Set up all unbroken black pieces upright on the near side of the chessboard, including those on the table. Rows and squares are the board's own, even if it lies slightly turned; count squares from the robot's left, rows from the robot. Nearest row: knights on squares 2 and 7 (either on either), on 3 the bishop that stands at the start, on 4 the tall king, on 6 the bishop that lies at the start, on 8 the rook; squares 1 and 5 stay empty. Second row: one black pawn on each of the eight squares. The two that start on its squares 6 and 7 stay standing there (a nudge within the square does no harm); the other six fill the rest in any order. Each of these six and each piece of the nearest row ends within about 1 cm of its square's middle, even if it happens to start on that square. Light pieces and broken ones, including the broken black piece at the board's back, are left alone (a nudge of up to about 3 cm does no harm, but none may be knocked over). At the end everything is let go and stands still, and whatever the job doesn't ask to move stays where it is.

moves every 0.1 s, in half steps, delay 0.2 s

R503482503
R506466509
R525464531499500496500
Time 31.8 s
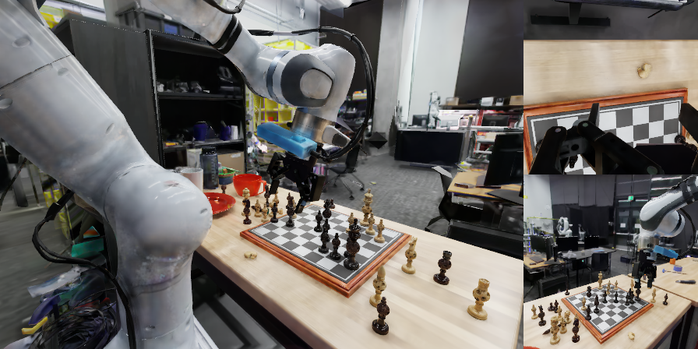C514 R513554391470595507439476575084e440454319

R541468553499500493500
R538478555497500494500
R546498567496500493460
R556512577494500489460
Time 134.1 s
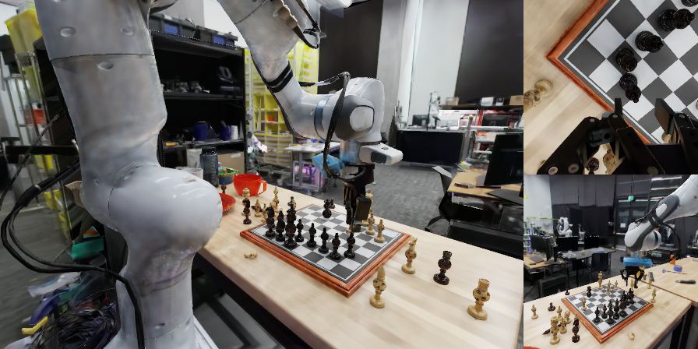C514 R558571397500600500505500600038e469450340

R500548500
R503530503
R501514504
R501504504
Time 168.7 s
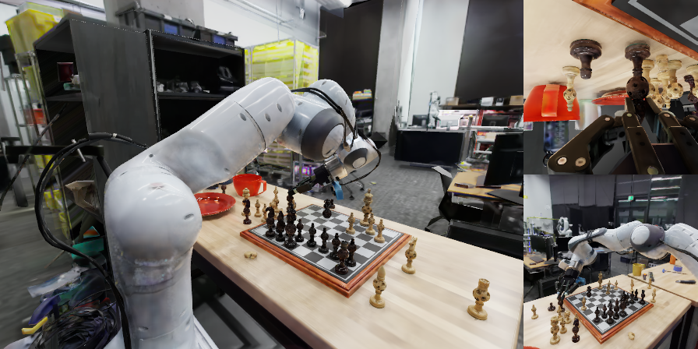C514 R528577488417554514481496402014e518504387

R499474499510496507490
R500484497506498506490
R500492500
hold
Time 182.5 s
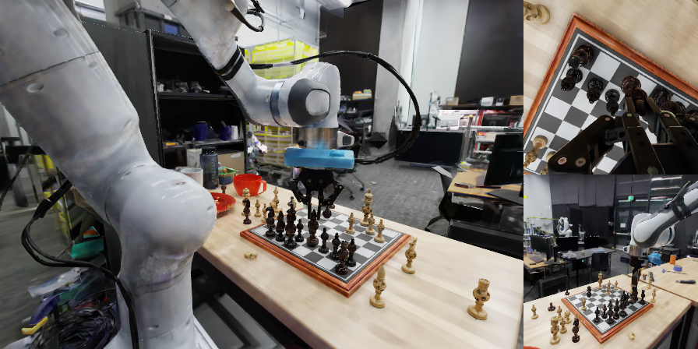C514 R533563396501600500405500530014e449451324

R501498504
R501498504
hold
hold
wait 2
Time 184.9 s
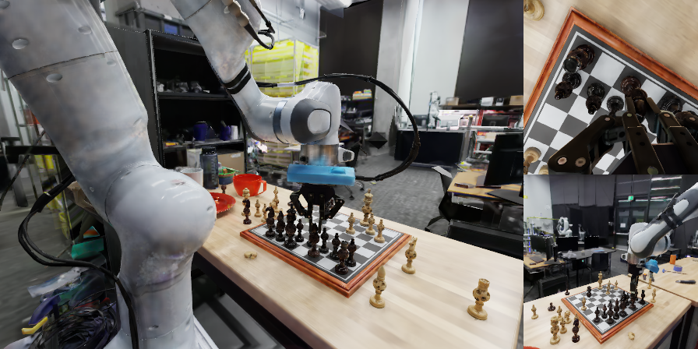C514 R534572397500600499404501530014e454450330

R496510496503502500514
R496508496503502500513
R497484497503502500513
R497460497503502500505
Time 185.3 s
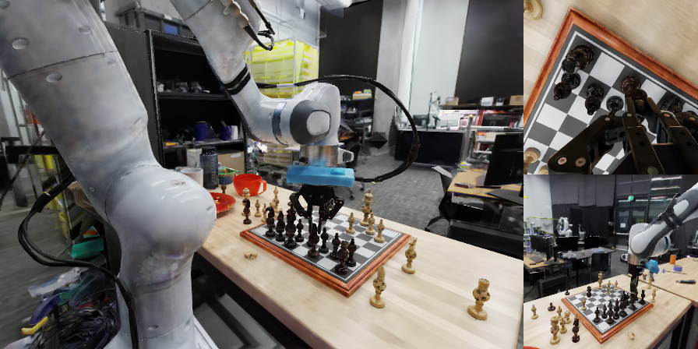C514 R534573397500600499405501530018e454450330

R494420500
R490386501
R470382524
R450394546
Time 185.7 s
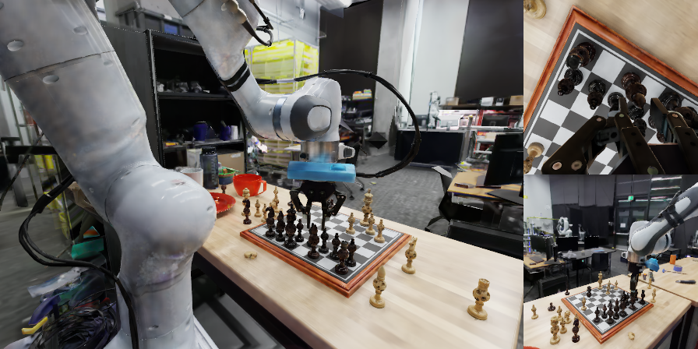C514 R535568397501600500405501530027e452450329

R433432563499502501516
R426464573497502503516
R425488574494504503513
R446496551496504504500
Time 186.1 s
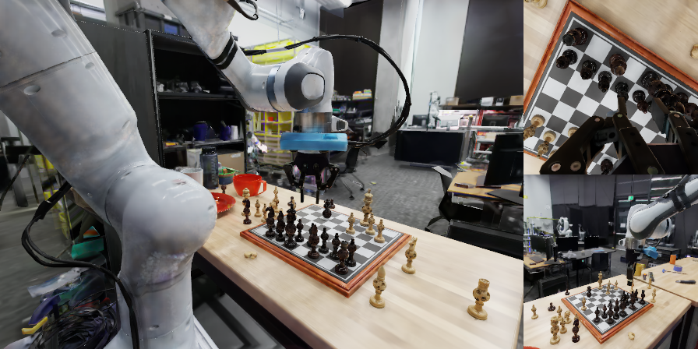C514 R530554404502600502404501529035e447451324

R452502551496504504500
R452504556496504504500
R444506569497506503500
R456506555496504501500
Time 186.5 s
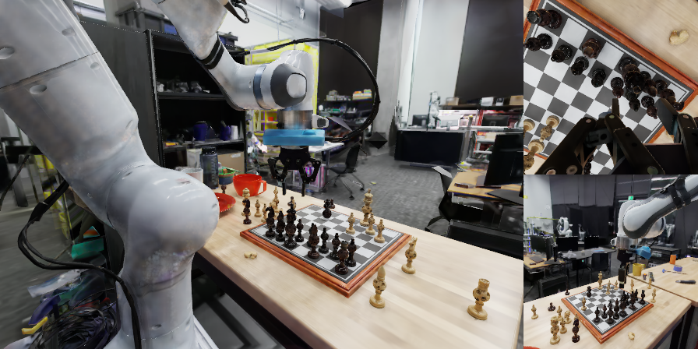C514 R521554414501600502404501529044e447451325

R454508559
R454508565
R447510577
R460508562
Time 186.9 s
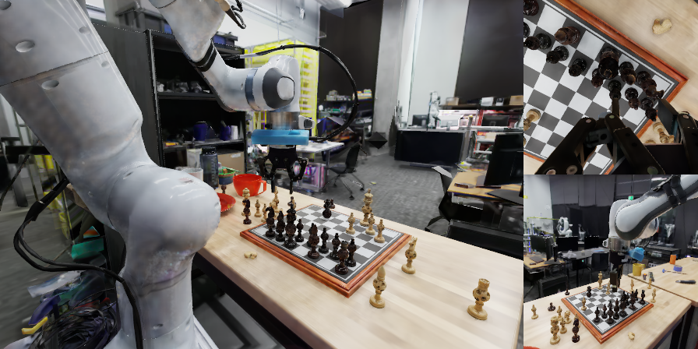C514 R514555422501600500404501528044e449450328

R457508565
R456510569500506500500
R449510579500506500500
R459508563
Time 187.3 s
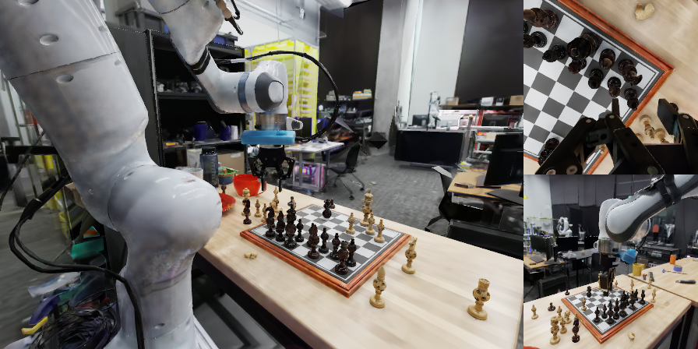C514 R507556430501600500404501528044e451450333

R456510566
R454510570
R447512580
R459510563
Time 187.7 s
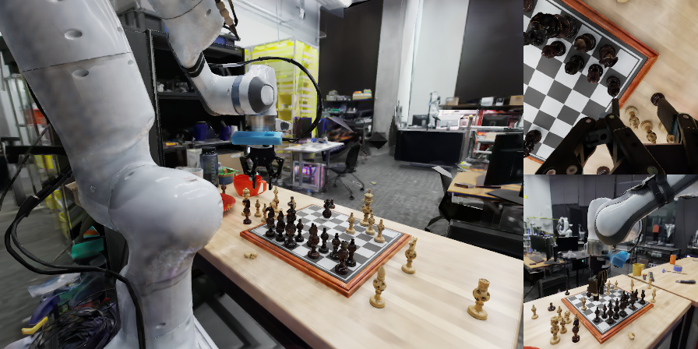C514 R501557439501600500404501529044e453449338

R457516565
R461520563
R460520565
R463520559
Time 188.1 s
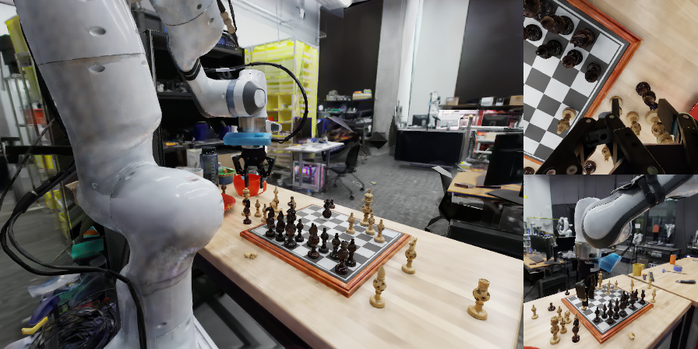C514 R494559448501600500404501529044e455449344

R473526544
R484530530
R493530518
R497528514
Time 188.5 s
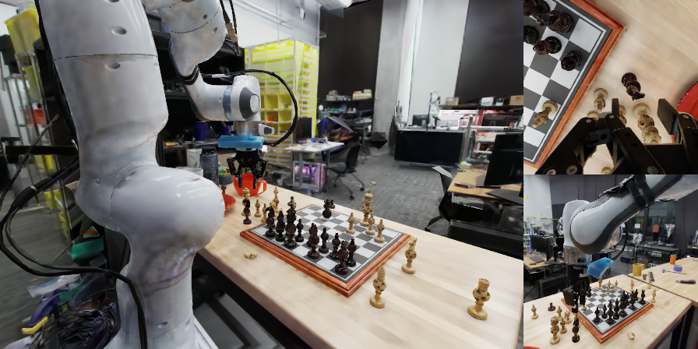C514 R489562455500600500404500529044e458450349

R497524511
R497520508
R497520508
R497520508
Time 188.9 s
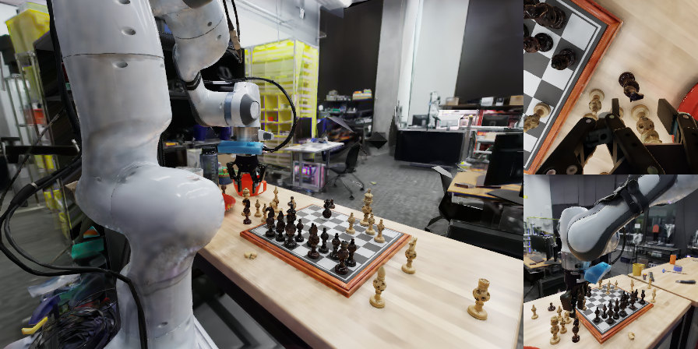C514 R488566457499600500404499529044e459450353

R497516506
R499512504
R500506503
hold
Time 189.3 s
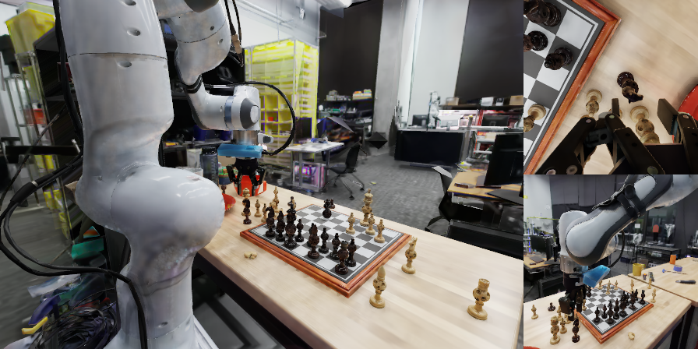C514 R487569458498600500404498530044e460451354

hold
hold
hold
hold
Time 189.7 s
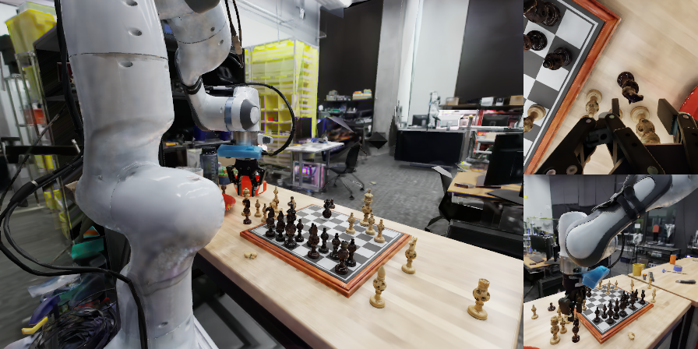C514 R487569458499600500405499530044e460451355

hold
hold
hold
hold
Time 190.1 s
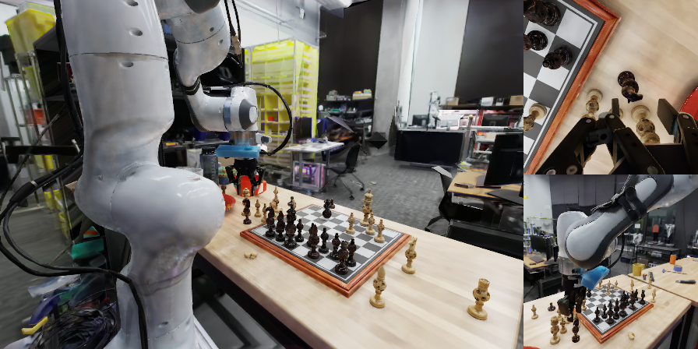C514 R487569458501600500405501531044e460451355

R501514499
R501528499
R503556497
R501578496
R501578496
R501572496
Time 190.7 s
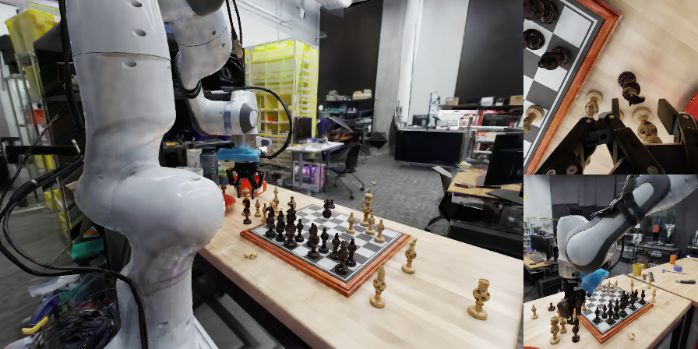C514 R487573459501600500405501530044e462451357

R501548496
R503530497
R503514497
R503504497
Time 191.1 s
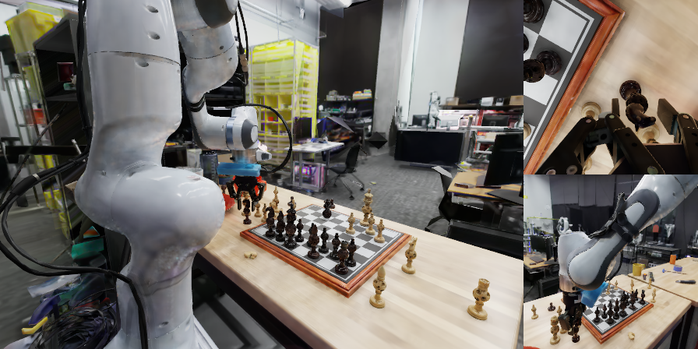C514 R487584458500600499405501530044e465453363

R501500496
R503498494
R503500494500500500489
R503500494500500500489
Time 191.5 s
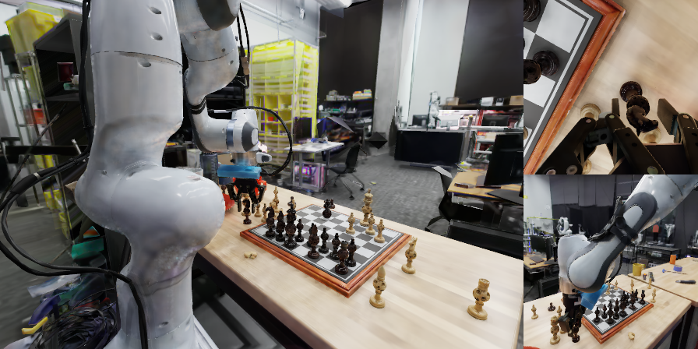C514 R487585459500600499405501530044e465453364

R501500496500500500460
R501500496500500500468
R500472497500500500470
R500446497500500500472
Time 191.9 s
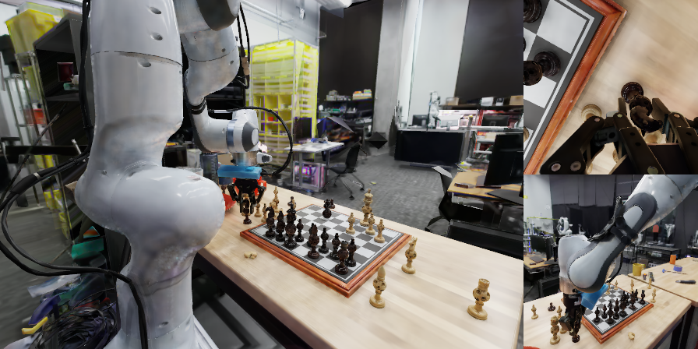C514 R488585458500600499405501531029e465453363

R500402494500500500472
R500364489499500501472
R516350465499498501490
R530352442499494504490
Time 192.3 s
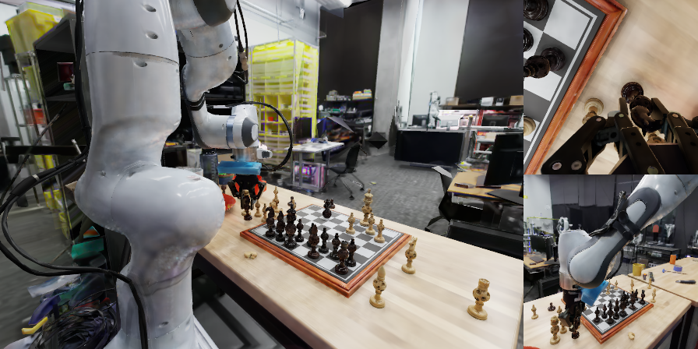C514 R488579459502600500405502531028e463452360

R542388422497492506490
R546420413499490507490
R546448410499488507490
R527470428497490508490
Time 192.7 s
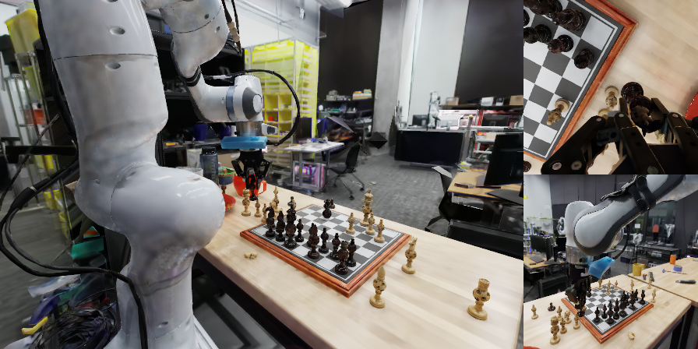C514 R495560453504600501405503531028e458450347

R526474429497490508490
R527474428499490507490
R534470421499488507490
R526472432499490507490
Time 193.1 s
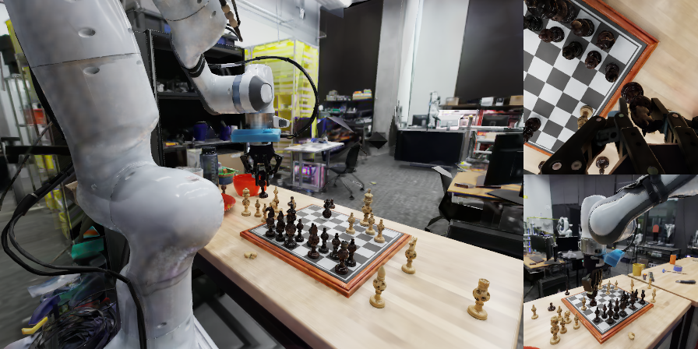C514 R502556443503600500404503528028e454449339

R529470429499488507490
R532470427500488506490
R539468420499488504490
R530472431499490504490
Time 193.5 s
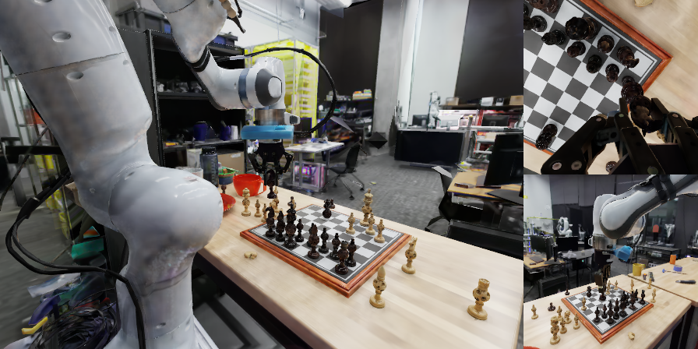C514 R509553434503600500403502525028e452450334

R533472428499488504490
R536470425497488503490
R543468418497486503490
R533472431497488503490
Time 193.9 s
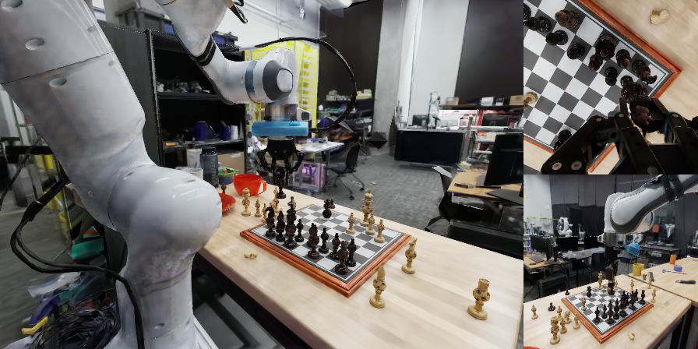C514 R515550425502600501403501523028e450450328

R534472430497488503490
R537472427497488503490
R544470420497486503490
R534472432497488503490
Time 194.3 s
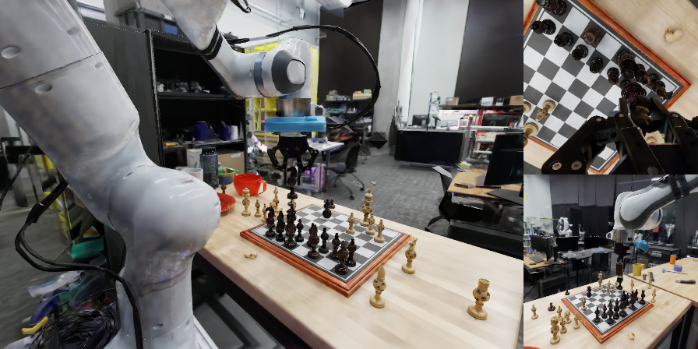C514 R522547415502600501402501520028e448451324

R536472431499488501490
R537472430499488501490
R543470421497486503490
R533474434499488504490
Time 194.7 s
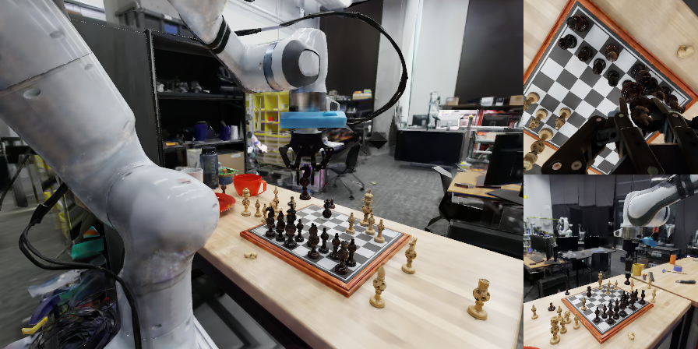C514 R529544406502600501401502517028e446452321

R536488434499488504490
R540498432499488504490
R536504439497488503490
R526532452497488503490
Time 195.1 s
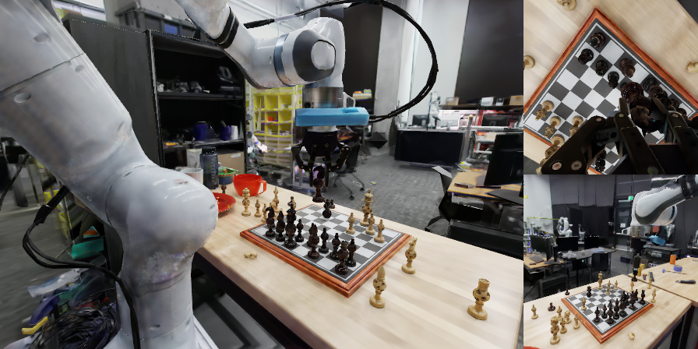C514 R536542396502600501401502514028e445453319

R514558469497488503490
R509574483499488501490
R509576492499488501490
R510568496499490501490
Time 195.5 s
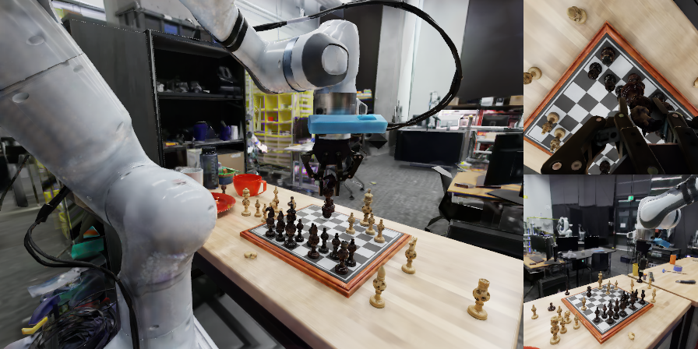C514 R539547389501600500401501511028e446453319

R511554497500492500490
R510542499500492500490
R510534499500494500490
R510526499500494500490
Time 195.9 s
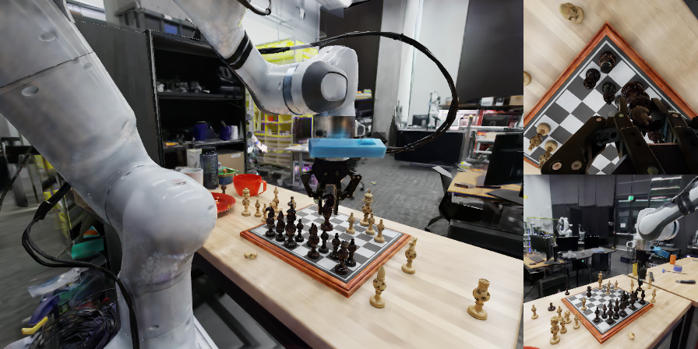C514 R539558389500600500400500508028e449452321

R511522497501494499490
R511518497501494499490
R511518497500494500490
R509518497500494500490
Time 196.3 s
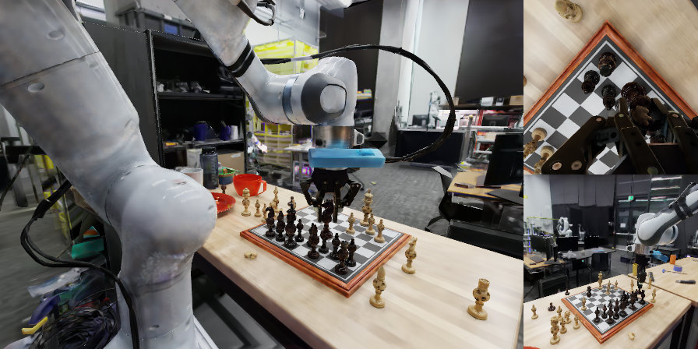C514 R539562389500600500400500508028e450451323

R510514499500494500490
R510508499500494500490
R511504497
R511500497
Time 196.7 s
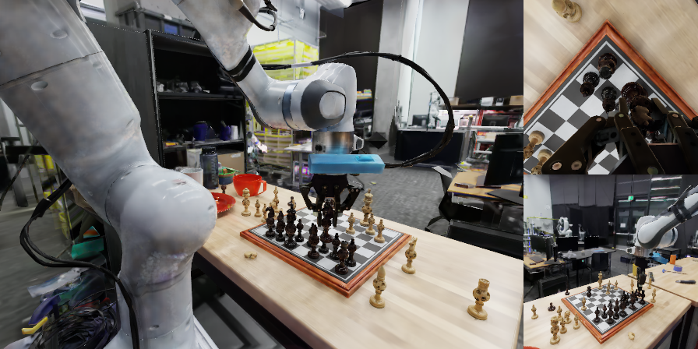C514 R539565389500600500400500507028e451451324

R511498497
R510498499
R510498499
R507498499
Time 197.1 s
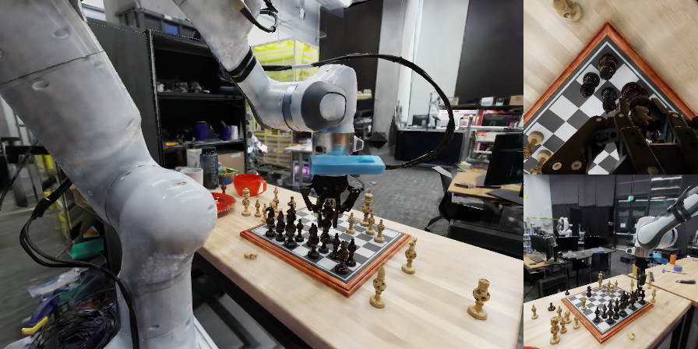C514 R539565389500600500400500506028e452451324

R507498499
R504498501
R503498503
R503498503
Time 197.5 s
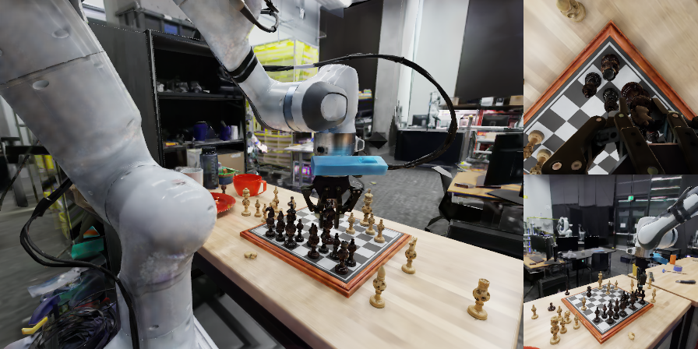C514 R540565388500600500400500505028e452451324

hold
hold
hold
hold
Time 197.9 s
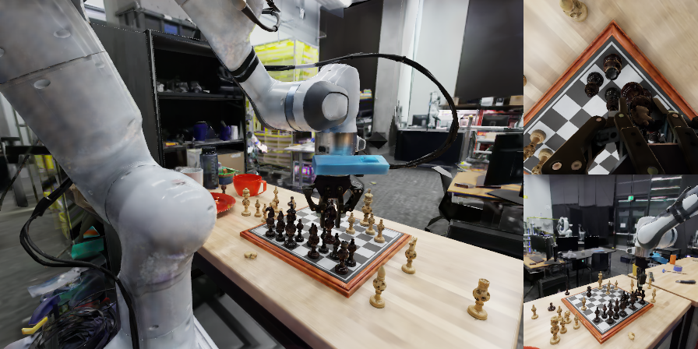C514 R541565388501600500400501505028e452451325

R496500501
R496500501
R496500501
R496508501
R494518503
R494546503
R494572503
R494580503
R494576500
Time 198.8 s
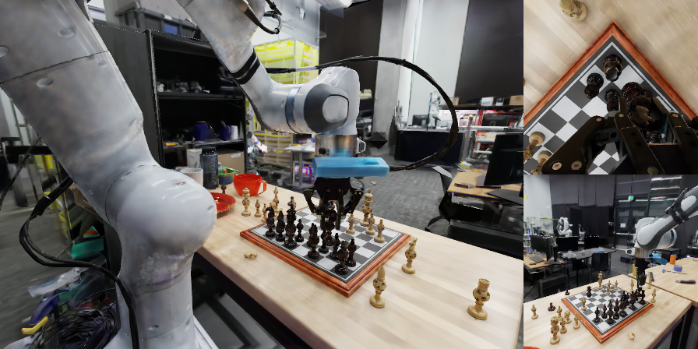C514 R541567389500600499400501505028e453450326

R497556500
R497538500
R497520500
R496510501
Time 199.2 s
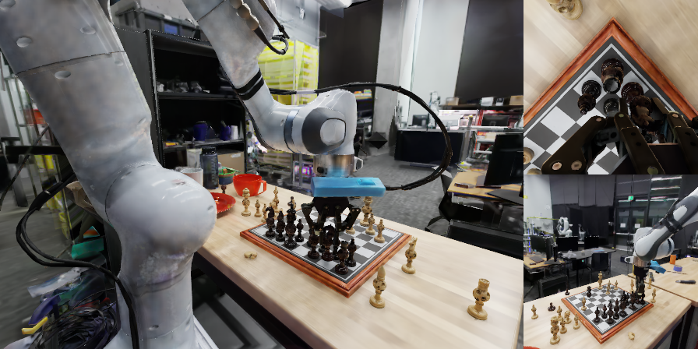C514 R540577389500600498400500505028e458450331

R496506501
R496504501
R494506500
R494508500
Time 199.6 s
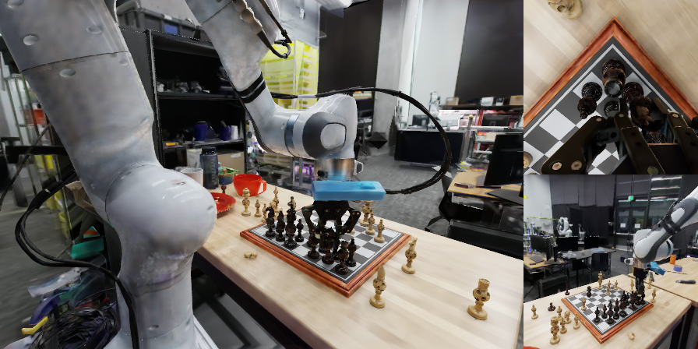C514 R541579389500600498400500505028e459449332

R493508501503500500514
R494506503503500500510
R496484504503500500510
R496464504
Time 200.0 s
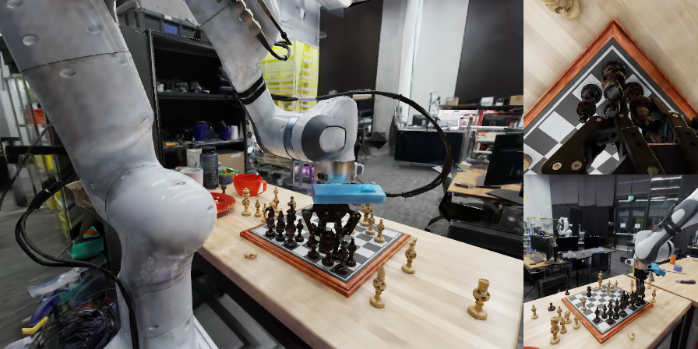C514 R540580388500600499400500505031e459449332

R496432504
R494404503
R493378501
R492362500
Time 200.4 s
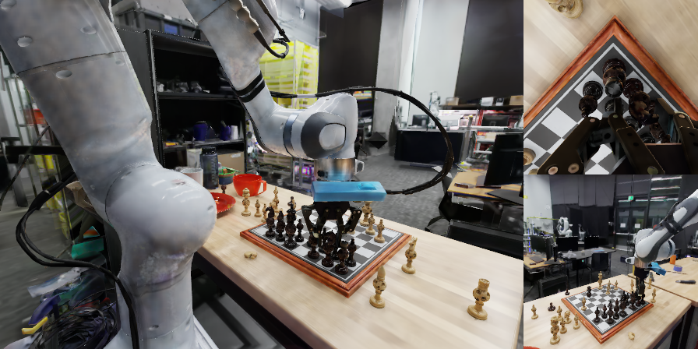C514 R541576389501600501400501505038e457450330

R496356493496500501540
R500356483496500501540
R517372463496500501540
R534386444496502501533
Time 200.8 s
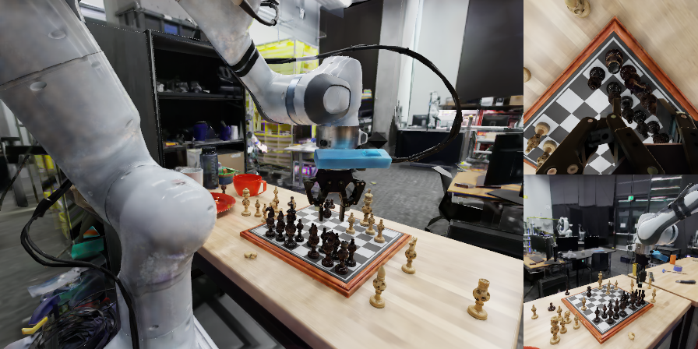C514 R541559389501600502400501505046e450451323

R540420438493502501524
R537448441493500501515
R530470451491500503506
R523482458490500501500
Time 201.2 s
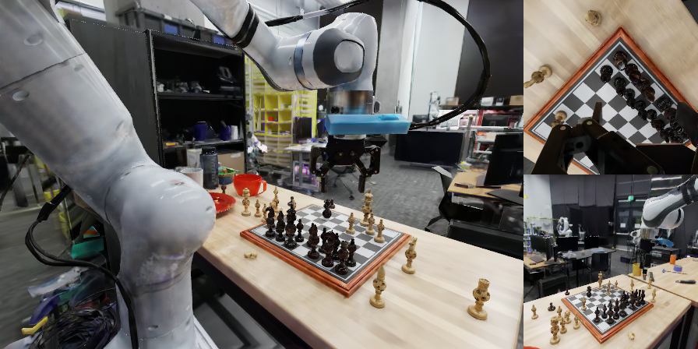C514 R546544384501600504400501505081e446453319

R520484463490500501500
R519486465490500501500
R519486468490500501500
R519486468489500503500
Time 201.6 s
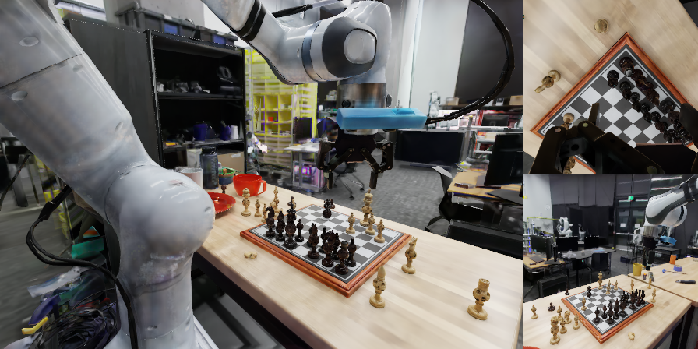C514 R549542381501600505400501505084e446453318

R517486466489500503500
R516488470489500503500
R511490475490500501500
R509490477489500500500
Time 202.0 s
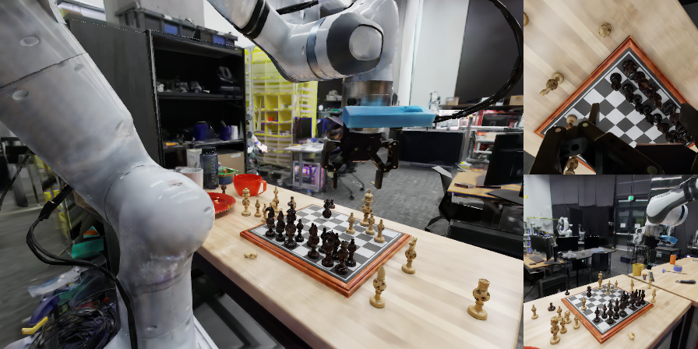C514 R550541379501600505400501505084e447453318

R506490480489500500500
R506490480490500501500
R504490482490500501500
R504492484490500501500
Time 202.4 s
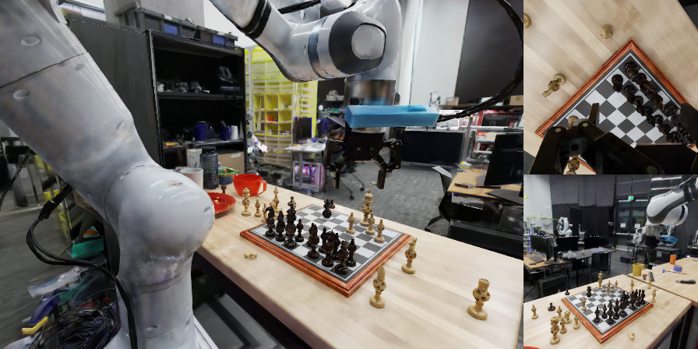C514 R551541378501600504400501505084e447452319

R504494490493502501500
R501498496
hold
hold
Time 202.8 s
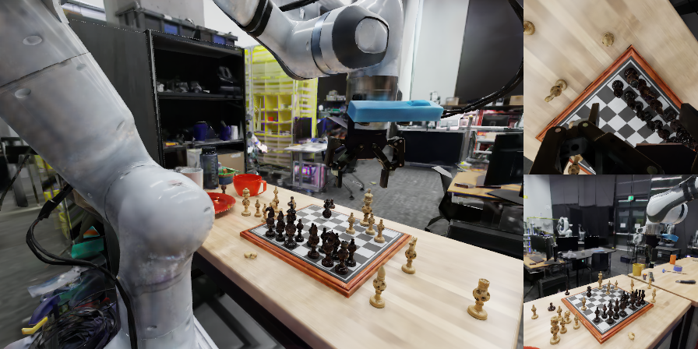C514 R552540376500600501400500504084e448452319

hold
hold
hold
hold
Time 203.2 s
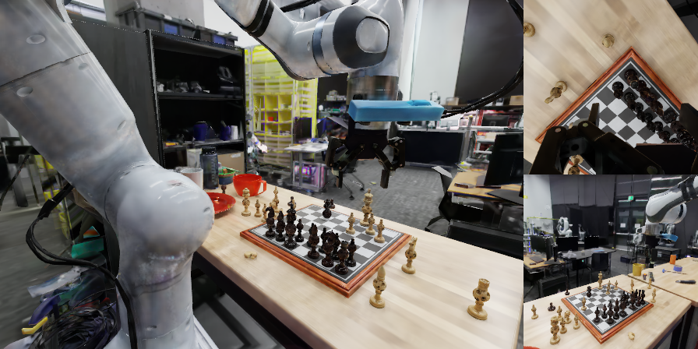C514 R552540376500600500400500504084e448452320

hold
hold
hold
hold
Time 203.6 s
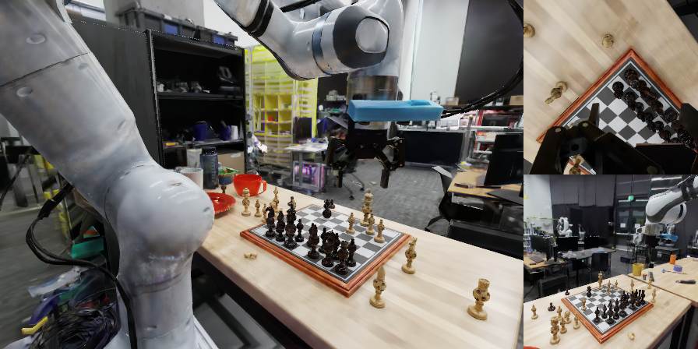C514 R552540376500600500400500505084e448452320

hold
hold
hold
hold
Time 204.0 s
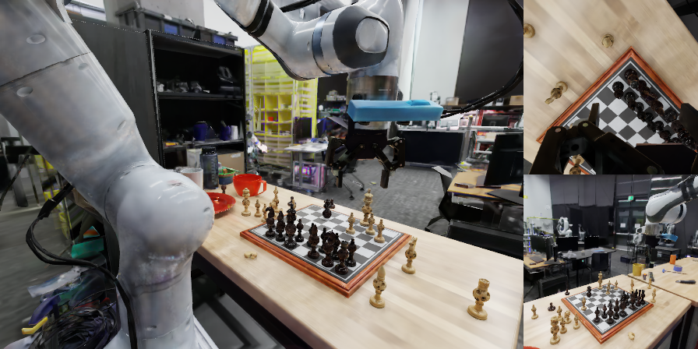C514 R552540376500600499400500505084e448452320

hold
hold
hold
hold
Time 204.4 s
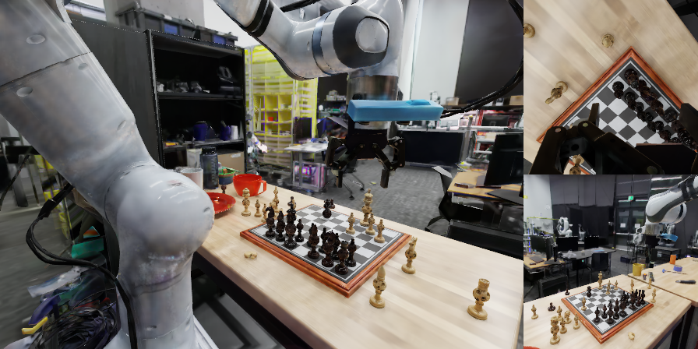C514 R552540376500600500400500505084e448452320

done
